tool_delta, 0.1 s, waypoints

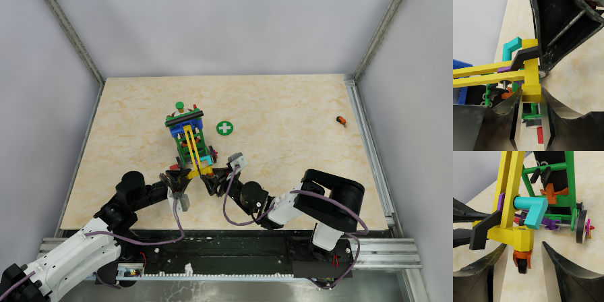R -89 811 378, -69 -1 72, 68 33 65, 40. L -147 792 363, 86 22 47, 15 76 -63, 21. Camera 946, -3 87 49, 100 4 0

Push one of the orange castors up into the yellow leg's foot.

R522511451500498499499 L500500500501500500487
